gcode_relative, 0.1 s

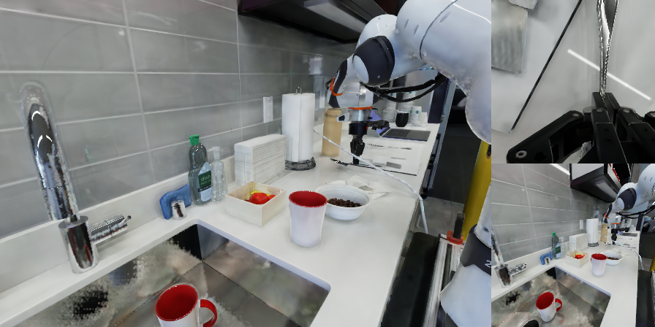R 406 -581 38, -10 18 -98, -53 83 21, 7. Camera 100 446 372, 64 -70 -32, -74 -67 -4

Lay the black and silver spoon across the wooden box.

G91 G1 X-0.5 Y-6.2 Z21.7 A0.0 B0.0 C0.0 S0.0
